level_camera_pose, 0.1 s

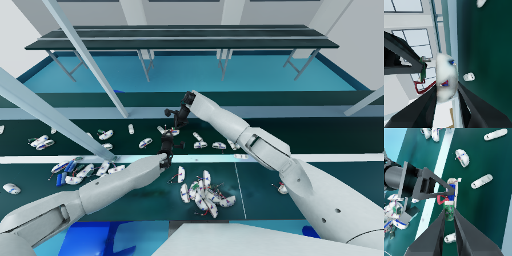R -100 616 444, -46 83 -30, -26 19 95, 17. L -147 659 423, -1 25 97, -11 96 -25, 38. Base. Head 0 54. Camera 791, 0 81 58, 100 0 0
R475654361454583470474519595017 L463665356499525597489596475038 B500500500 E500500

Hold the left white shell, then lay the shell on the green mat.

R476655361456585470474520595015 L465666356494521598492597479000
